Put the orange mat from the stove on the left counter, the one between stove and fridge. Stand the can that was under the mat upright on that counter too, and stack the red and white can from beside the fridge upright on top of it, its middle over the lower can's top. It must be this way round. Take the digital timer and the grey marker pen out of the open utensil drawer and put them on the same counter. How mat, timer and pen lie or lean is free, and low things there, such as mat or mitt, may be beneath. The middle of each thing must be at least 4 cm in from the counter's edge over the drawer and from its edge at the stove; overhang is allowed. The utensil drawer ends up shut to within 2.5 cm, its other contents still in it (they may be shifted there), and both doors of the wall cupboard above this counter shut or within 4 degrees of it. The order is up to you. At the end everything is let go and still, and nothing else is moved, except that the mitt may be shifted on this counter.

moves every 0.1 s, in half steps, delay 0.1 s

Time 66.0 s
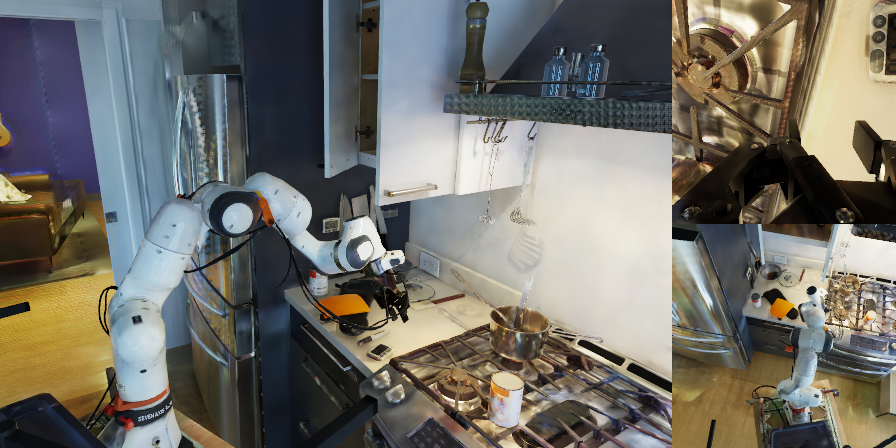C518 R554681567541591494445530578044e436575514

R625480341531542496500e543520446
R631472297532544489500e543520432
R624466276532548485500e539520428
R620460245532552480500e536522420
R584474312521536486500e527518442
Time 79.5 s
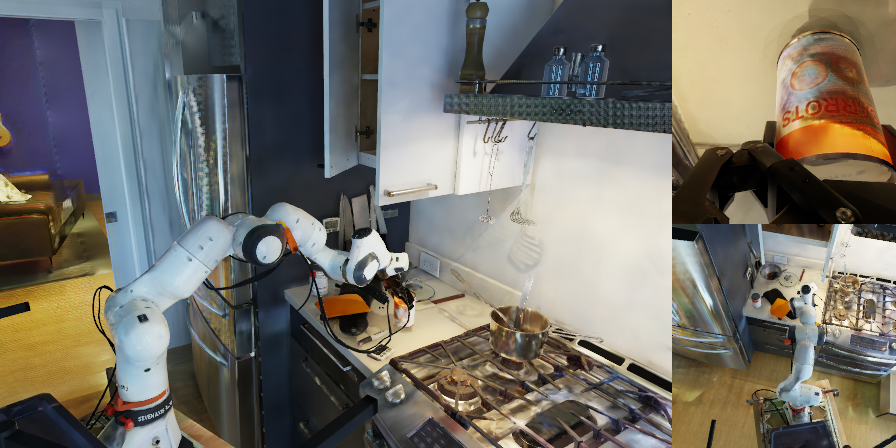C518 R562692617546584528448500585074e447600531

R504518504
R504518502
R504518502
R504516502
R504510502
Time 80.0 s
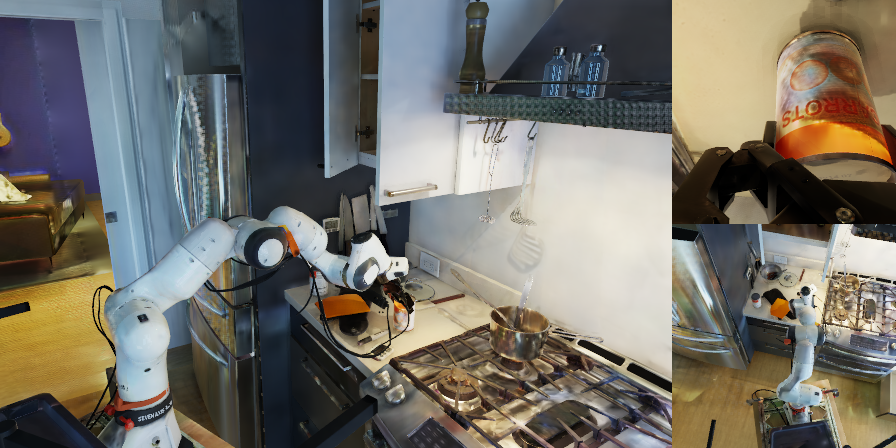C518 R562696617546584528448500585074e447602532

R504504502
hold
hold
hold
R502500501500500500514
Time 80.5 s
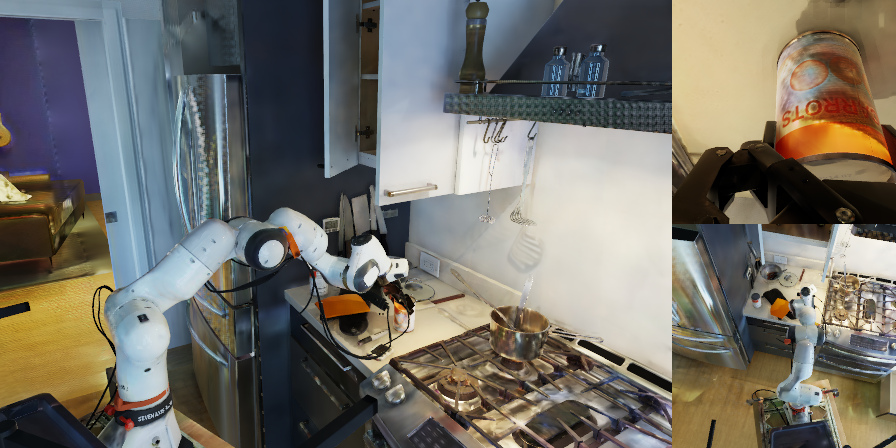C518 R562697617546584528448500585074e448603532

R500500500500500500514
R500500500500500500514
R496504498499500502508
R494514495
R492516494
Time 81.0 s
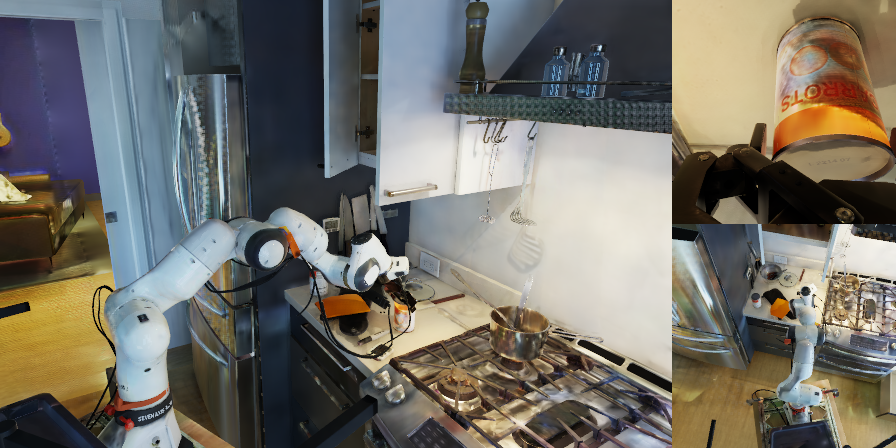C518 R563695618548583529448500585087e448603532

R492516494
R492514494
R494510495
R494504495
R496500496
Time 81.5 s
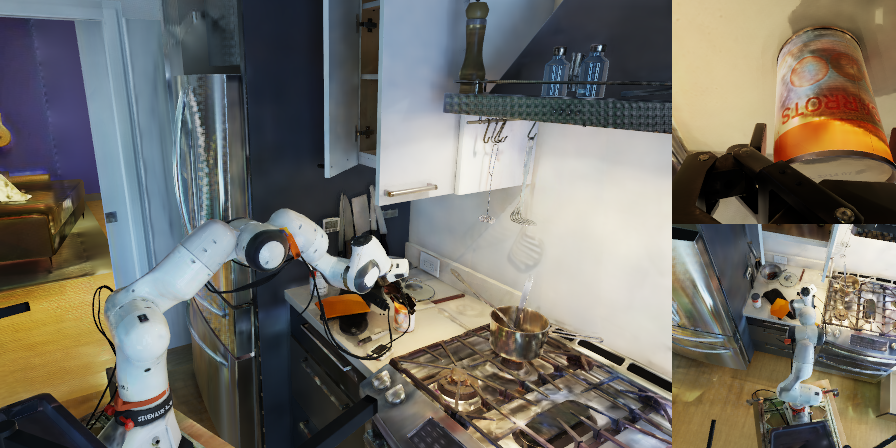C518 R563697618547584529448500585087e448603532

R476462486
R457426474
R438392462
R423370452
R432400457
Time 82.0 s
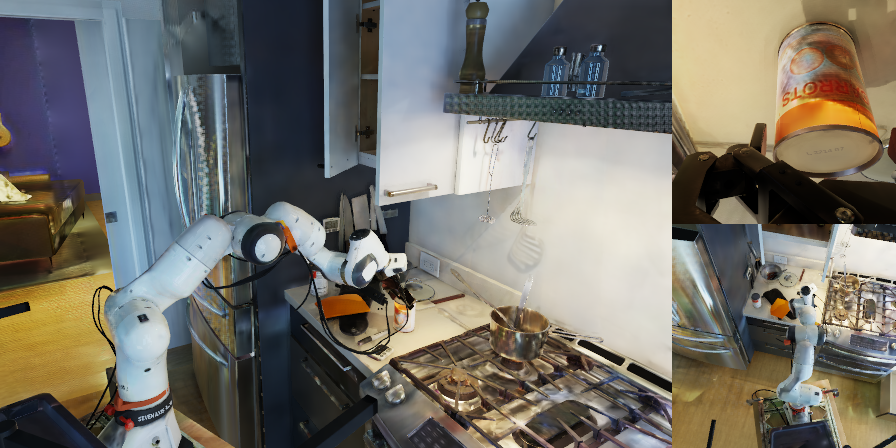C518 R560689616547583529448500585087e445597530

R444440465
R457476474
R471498483
R480504490
R492502498
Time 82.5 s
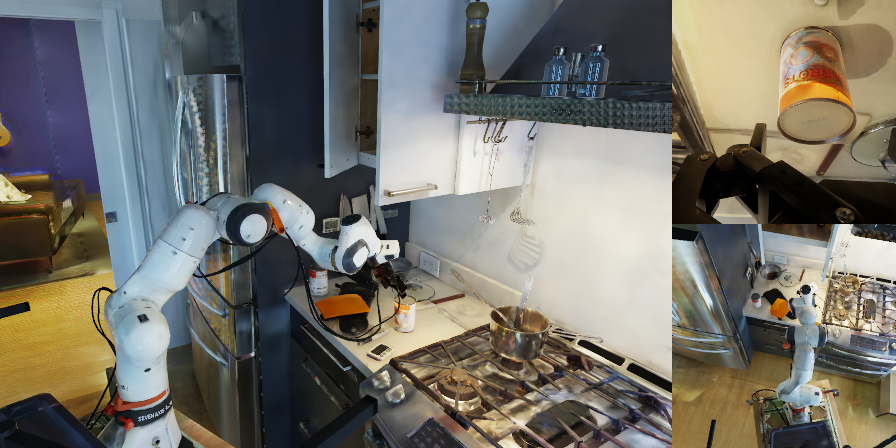C518 R553679611546584528448500585087e439585526

hold
R506494505
R506496505
R507498504
R505498503
